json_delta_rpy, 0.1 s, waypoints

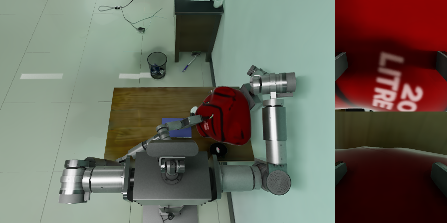R 504 -468 178, -3 11 -99, -96 -28 0, 79. L 406 -208 197, 34 -87 -36, -16 -43 89, 80. Camera -155 16 1344, 48 0 -88, -1 -100 0

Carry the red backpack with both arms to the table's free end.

{"right": {"position": {"x": -2.2, "y": 23.0, "z": -0.2}, "rotation": {"roll": 0.1, "pitch": 0.1, "yaw": 0.6}, "grip": 1.00}, "left": {"position": {"x": 1.6, "y": 17.4, "z": 0.0}, "rotation": {"roll": -0.8, "pitch": -0.3, "yaw": -0.4}}}
